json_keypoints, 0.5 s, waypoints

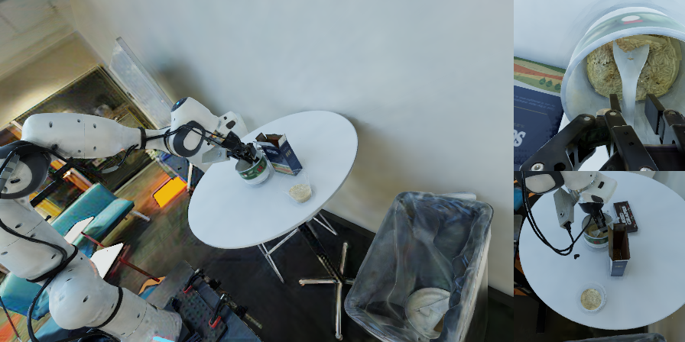R 633 -13 72, 28 -1 -96, -19 98 -7, 29. Camera 239 -762 519, 39 77 -50, 60 -63 -50
{"arm": {"points": [599.4, -11.2, 187.6, 637.9, -37.0, 74.2, 628.5, 11.4, 70.7]}}

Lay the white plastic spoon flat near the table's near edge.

{"arm": {"points": [598.7, -14.6, 187.1, 639.9, -40.6, 74.6, 630.4, 8.3, 70.9]}}
